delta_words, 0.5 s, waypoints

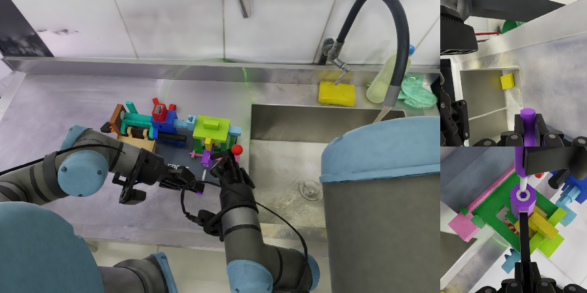R -4 624 313, -13 29 95, -68 -72 12, 10. L -85 678 250, 79 59 -16, -58 81 11, 15. Camera 1020, -4 88 48, 100 4 0

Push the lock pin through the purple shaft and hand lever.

R down 1 away 1 tipaway 0 close 10 L right 1 away 10 close 15
